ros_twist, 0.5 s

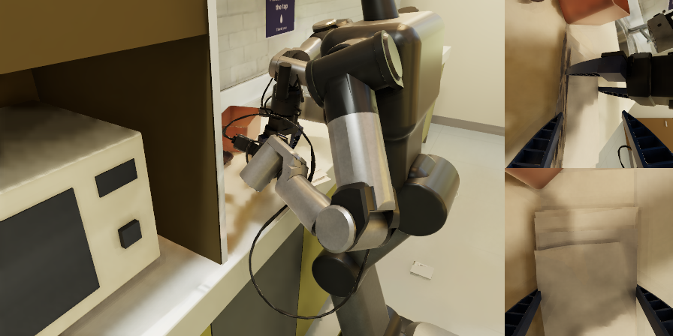R 296 -74 26, 17 -7 -98, -37 -93 0, 102. L 252 21 75, 40 -84 -37, -13 -45 88, 66. Camera -229 878 554, 48 -74 -47, -84 -55 0

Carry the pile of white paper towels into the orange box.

right_twist: {linear: {x: 0.001, y: 0.000, z: -0.018}, angular: {x: 0.00, y: 0.00, z: 0.00}}
right_gripper: {position: 0.102}
left_twist: {linear: {x: 0.000, y: 0.000, z: 0.001}, angular: {x: 0.00, y: 0.00, z: 0.00}}
left_gripper: {position: 0.066}
